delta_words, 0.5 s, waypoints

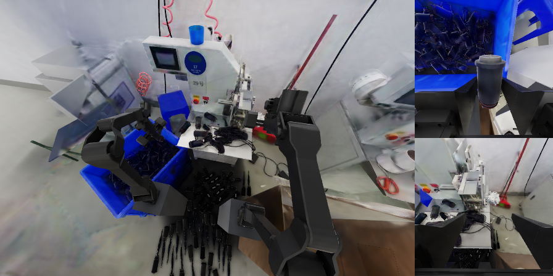R 242 385 337, 15 64 75, 98 0 -20, 86. L -316 631 417, -2 99 17, 55 -13 83, 37. Camera 664, 0 84 54, 100 0 0

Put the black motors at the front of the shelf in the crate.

L left 57 down 143 away 10 tipaway 2 cw 4 tipleft 3 close 14
